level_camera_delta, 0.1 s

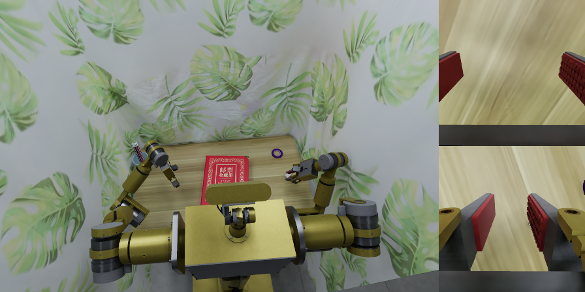R 346 1181 617, -40 88 25, 26 -15 95, 31. L -283 1205 612, 11 99 3, 52 -3 -85, 83. Camera 1306, -2 82 57, 100 3 0

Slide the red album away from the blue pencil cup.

R496504499499501503495 L509505502501508499500
